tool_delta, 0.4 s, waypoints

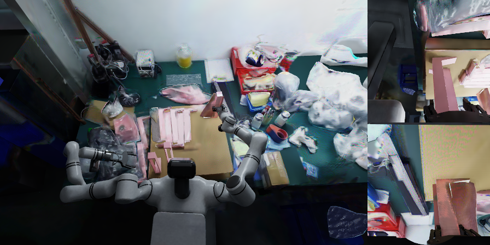R 214 1122 814, -5 61 79, -100 -1 -6, 39. L -315 1054 392, 79 61 5, -6 0 100, 65. Camera 1358, -2 85 52, 100 2 0

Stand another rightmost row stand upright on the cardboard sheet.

R501500503500499500461 L500500500500500500501
